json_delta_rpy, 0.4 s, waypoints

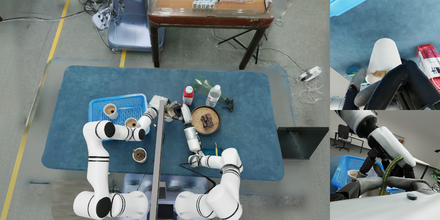R 475 -25 201, 22 98 3, 93 -21 30, 6, tips -4 102 108, -18 106 142, -21 81 87, -36 80 73, -52 81 66. L 481 -13 155, -13 -50 -86, 97 -26 1, 71, tips 5 79 137, 16 140 148, 23 71 93, 31 80 72, 46 87 62. Camera 16 -29 1314, 38 2 -93, 1 -100 -2

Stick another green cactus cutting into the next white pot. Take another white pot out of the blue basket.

{"right": {"position": {"x": -0.9, "y": 1.6, "z": -6.0}, "rotation": {"roll": 0.1, "pitch": -0.1, "yaw": 0.1}, "grip": 0.02, "thumb": {"thumb_x": -0.1, "thumb_y": -0.1, "thumb_z": 0.4}, "index": {"index_x": 0.0, "index_y": 0.4, "index_z": 0.2}, "little": {"little_x": 0.0, "little_y": 0.0, "little_z": -0.1}}, "left": {"position": {"x": -0.1, "y": -0.1, "z": 0.0}, "rotation": {"roll": 0.0, "pitch": 0.1, "yaw": -0.1}, "grip": 0.47, "thumb": {"thumb_x": 0.0, "thumb_y": -0.2, "thumb_z": 0.1}, "index": {"index_x": -0.1, "index_y": 0.5, "index_z": 0.0}}}
